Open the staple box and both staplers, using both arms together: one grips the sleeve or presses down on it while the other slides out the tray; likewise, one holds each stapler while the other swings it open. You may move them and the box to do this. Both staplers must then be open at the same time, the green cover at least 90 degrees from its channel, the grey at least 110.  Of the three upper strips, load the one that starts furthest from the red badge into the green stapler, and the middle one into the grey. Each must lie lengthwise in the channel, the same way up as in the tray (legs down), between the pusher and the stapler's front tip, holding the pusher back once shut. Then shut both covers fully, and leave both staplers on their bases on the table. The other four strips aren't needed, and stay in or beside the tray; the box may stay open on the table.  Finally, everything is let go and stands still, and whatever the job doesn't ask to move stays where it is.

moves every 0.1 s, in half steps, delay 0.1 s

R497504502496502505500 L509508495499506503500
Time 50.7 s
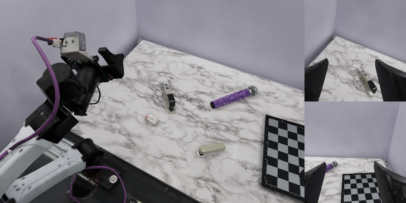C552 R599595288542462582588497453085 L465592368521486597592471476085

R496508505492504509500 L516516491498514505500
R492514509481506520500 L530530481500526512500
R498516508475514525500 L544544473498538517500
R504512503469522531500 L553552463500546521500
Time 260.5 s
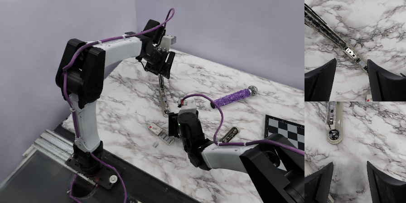C552 R523671360491540591599499510059 L511649406545580541582482445055

R453494547517494502500 L475480528489450522500
R465484536515496503500 L471478530489444525500
R474478526514496501500 L468478532489442525500
R481476515512496500500 L463482528488442527500
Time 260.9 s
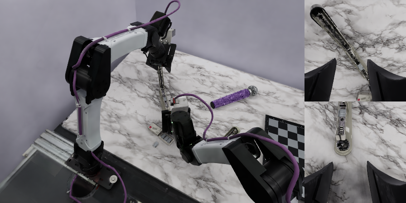C552 R519674365489536592599498512059 L511644412529584545593485467055

R486474512510498501500 L462486522487446526500
R485478511508498502500 L461490513489452525500
R485478511508498502500 L462492505490460524500
R487480510508498502500 L463492503490464524500
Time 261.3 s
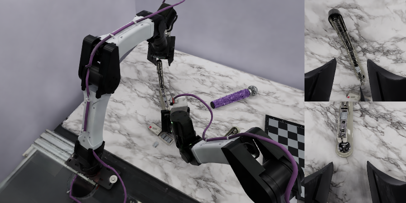C552 R518672365488534593599499513059 L510642416515588544599490487055

R491486508 L466490505492468523500
R497494504 L471492505495472519500
L469496502495474519500
R503504501 L468496500495476519500
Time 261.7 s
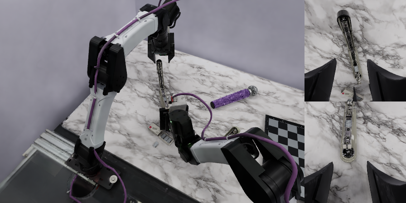C552 R517670366487532594599499514059 L509641417508590543600493497055

R502506499 L470494501496482518500
R502504499 L474496499498486517500
L472500495500490516500
L475498496502494515500
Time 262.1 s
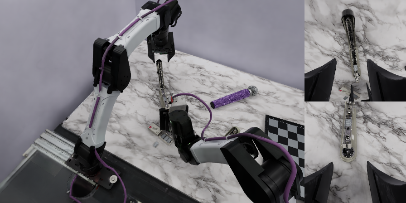C552 R517671366488532594599499514059 L508640417503591541600495503055

L479496500502494512500
L479496500502496512500
L482496501501496511500
L488498502502498508500
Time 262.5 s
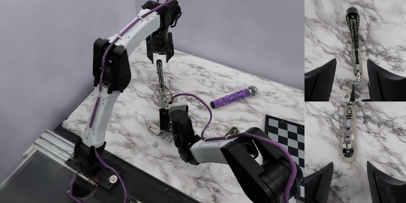C552 R517671366488532594599499514059 L506640417499591541600499505055

L495500503
hold
hold
hold
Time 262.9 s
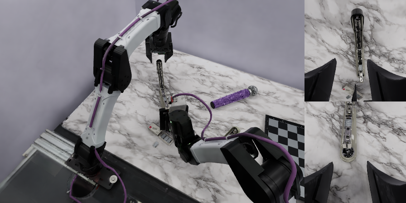C552 R517671366488532594599499514059 L505640417496591542600502505055

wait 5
R496514509500502500500
R491526517500504500500
R491526517
R491528521
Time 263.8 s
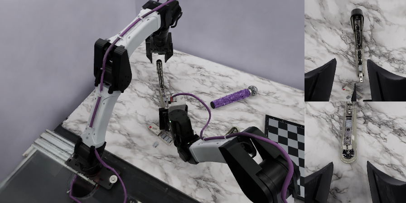C552 R516673368489532594599498513059 L505640417496591542600502505055

R491518521
R490508526
R491508526
R497510515
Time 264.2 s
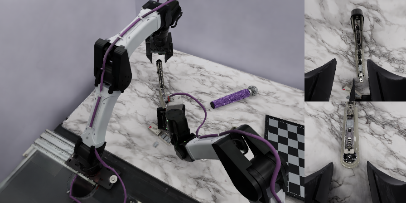C552 R514675371489532594599498512059 L505640417496591542600502505055

R499510514
R502510515
R499510519
R500512521
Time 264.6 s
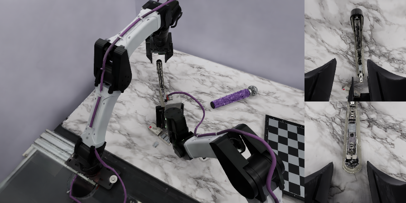C552 R513674373488530595599499512059 L505640417497591541600501505055

R503516514
R507518508495502498500
R508518502494502497500
R508516502495502498500
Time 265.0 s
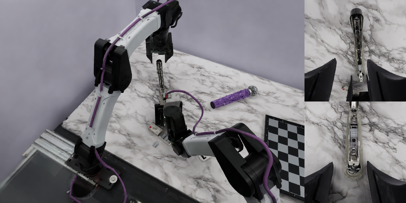C552 R512675374489530595599499512059 L505640417497591541600501505055

R508514502
R508514502
R508514502
R508510502
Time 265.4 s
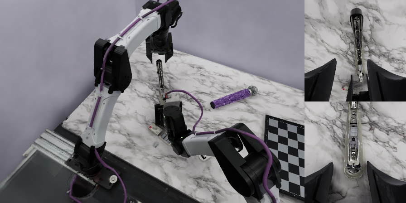C552 R513676375489532594599498512059 L505640417497591541600501505055

R505504502
hold
hold
R499502498500498500460
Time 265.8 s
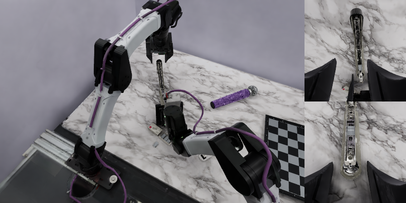C552 R514676375490532594599498511059 L505640417497591541600501505055

R499500498500498500460
R499500498500498500460
R499502498500498500463
R499502498500498500463
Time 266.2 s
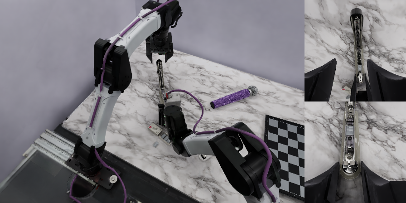C552 R514676375490532594599498511038 L505640417497591542600501505055

R499500498500500500463
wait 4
L502510508504496500500
L508518514507494501500
L508524518510494501500
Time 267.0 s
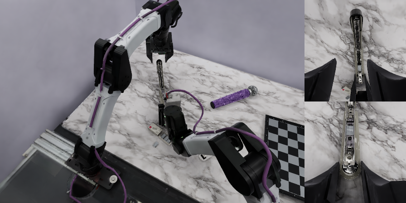C552 R514676375490532594599498511038 L506640419498590543600500505055

L505528513507492505500
L501528511507492505500
L501524511507492505500
L500528512506492506500
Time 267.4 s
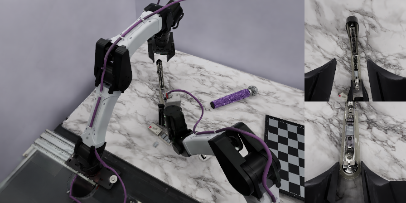C552 R514676375490532594599498511038 L508643421498588547600499507055

L499524510506492506500
L500526512506492506500
L498528505503492505500
L496530500499494507500
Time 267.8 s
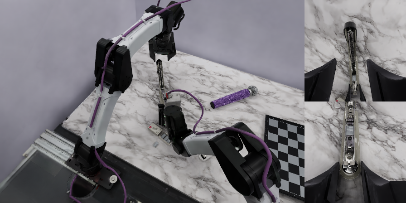C552 R514676375490532594599498511038 L509642423498586550600498508055

L494530497498494508500
L493528495498494508500
L493528495498496508500
L493528495497496506500
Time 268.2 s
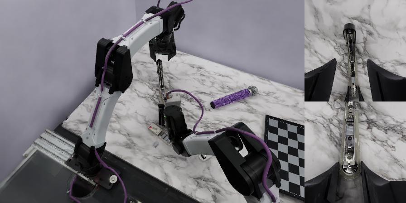C552 R514676375490532594599498511038 L509644423496586551600499510055

L493524495497496506500
L494514497
L497506499
hold
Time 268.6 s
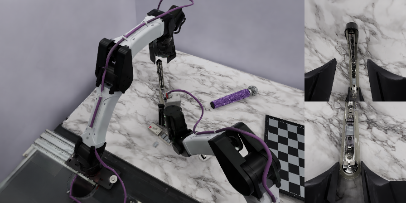C552 R514676375490532594599498511038 L508646423493587549599501511055

hold
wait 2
L500514512
L498530524
L498550538497502499500
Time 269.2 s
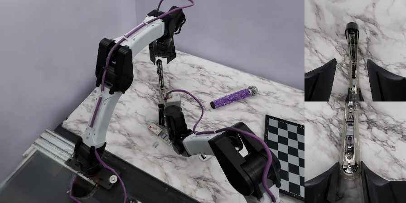C552 R514676375490532594599498511038 L508647423493586550599501511055

L498560545
L495554544
L495536544
L500510541503504494500
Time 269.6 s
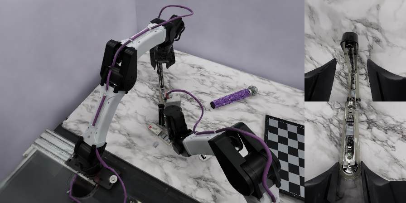C552 R514676375490532594599498511038 L507660427489588546599505513055

L505494538505506493500
L508492535505506493500
L505492525503506494500
L503498521502506495500
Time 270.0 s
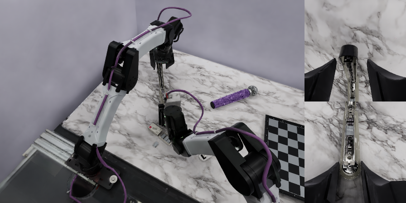C552 R514676375490532594599498511038 L508662430490588547599504513055

L500498521502504495500
L501500522502504495500
L500500525502504495500
L501496522503506494500
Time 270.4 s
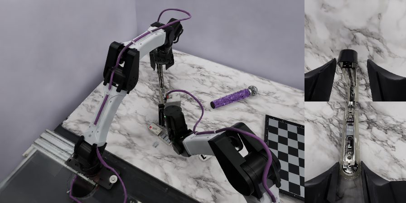C552 R514676375490532594599498511038 L508665431490588547599505513055

L502488520503506494500
L502484515503506494500
L500484512502506495500
L500484509502506495500
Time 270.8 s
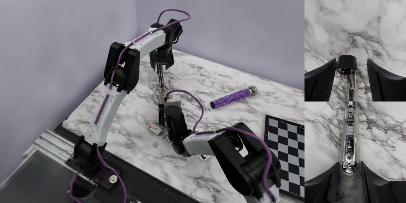C552 R514676375490532594599498511038 L508665432491588548599504512055

L499486510500504496500
L499486510500504496500
L499486507
L501490502
